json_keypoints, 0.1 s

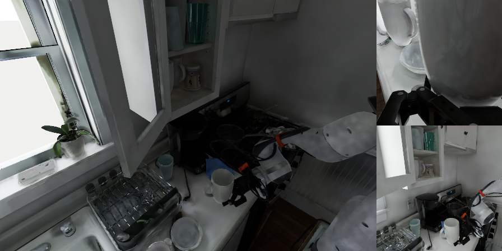R 410 210 131, 32 89 -33, 94 -34 -2, 79. Camera 100 621 855, 66 -50 -56, -60 -80 0
{"arm": {"points": [371.5, 103.3, 170.2, 363.3, 226.9, 131.5, 456.1, 193.1, 130.0]}}

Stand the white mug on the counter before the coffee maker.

{"arm": {"points": [369.3, 109.7, 129.3, 382.0, 227.2, 92.9, 437.3, 206.4, 93.3]}}
